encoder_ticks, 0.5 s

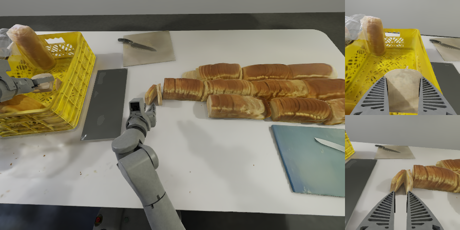R joints -45 -13 -22 -119 37 -58 -43, 629 -111 128, 83 0 -55, 4 -100 7, 31. L joints 28 27 -6 -102 -46 71 25, 719 397 205, 78 13 -61, 16 -99 0, 85. Camera 226 -250 721, 51 4 -86, 3 -100 -3
1530,1899,1795,692,2474,1393,1557,31,2364,2350,1985,890,1527,2860,2335,85

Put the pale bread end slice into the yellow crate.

1570,2129,1729,981,2280,1638,1455,32,2246,2375,2085,1124,1499,2855,2327,83
